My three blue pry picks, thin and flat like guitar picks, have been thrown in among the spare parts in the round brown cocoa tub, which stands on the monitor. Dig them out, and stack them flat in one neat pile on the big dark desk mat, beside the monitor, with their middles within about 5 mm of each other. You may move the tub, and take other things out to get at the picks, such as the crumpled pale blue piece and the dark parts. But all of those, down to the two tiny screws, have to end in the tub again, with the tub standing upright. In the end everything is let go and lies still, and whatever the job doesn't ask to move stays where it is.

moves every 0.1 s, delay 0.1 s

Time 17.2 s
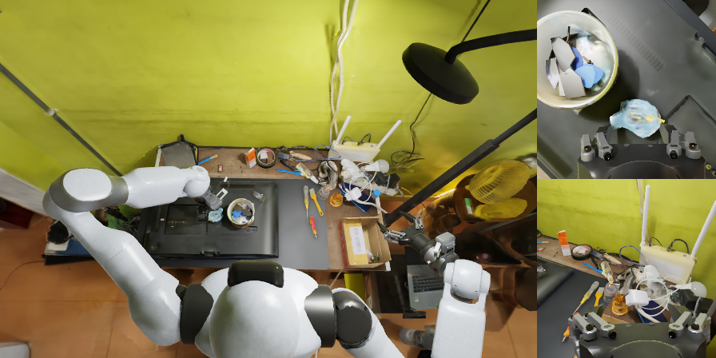C566 R607742329467558574591500541090e607715187 L449794345505600495431499428067e395653311

L501503499
L501500499500500500514
L500500499500500500514
L501500499500500500511
hold
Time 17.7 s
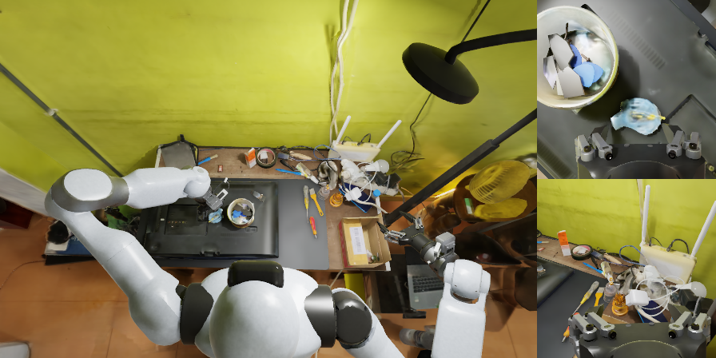C566 R607742329467558574591500541090e607715187 L449795345505600495431499428078e394655311

hold
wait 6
L500485500
L500469500
L503458504502499500494
L504457504503499501494e490484479
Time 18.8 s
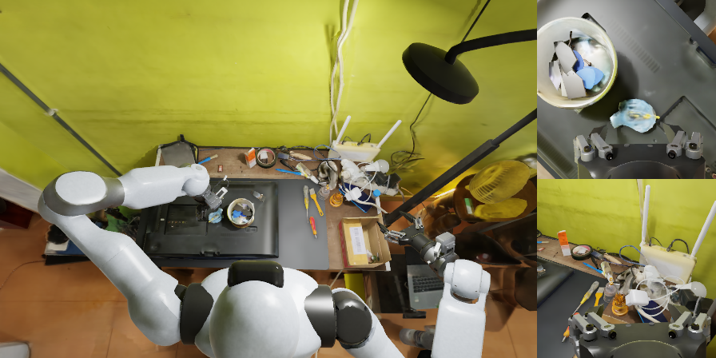C566 R607742329467558574591500541090e607715187 L449788344504600494432498427079e395652309

L523467506507496507488e512485500
L543477509511493511488
L556487505511495513488
L557493506511494513488
L545498505508496510488
